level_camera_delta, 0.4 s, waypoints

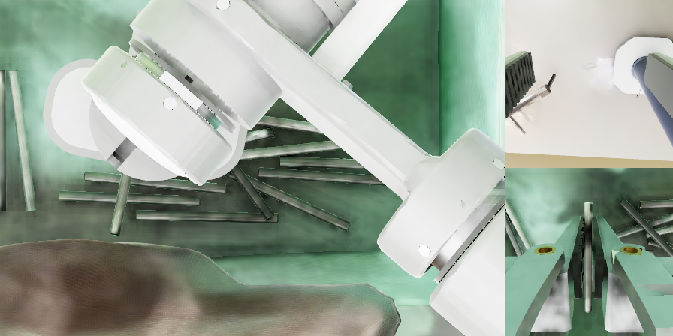R -109 818 11, -15 99 1, 97 15 -20, 5. L -508 721 -68, -3 100 -8, 100 4 2, 74. Camera 870, -5 100 -2, 100 5 0

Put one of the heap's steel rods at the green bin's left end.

R440506505511469516496 L498500499500500500500
